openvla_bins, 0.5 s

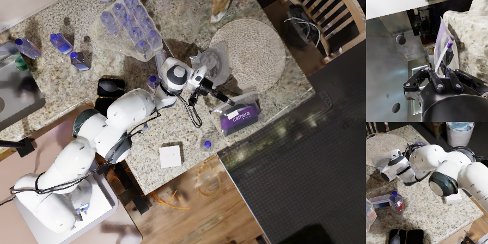R 217 -86 1386, 87 49 7, 2 -16 99, 34. Camera 1570, 0 -11 -99

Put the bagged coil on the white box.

128 128 128 128 128 128 151
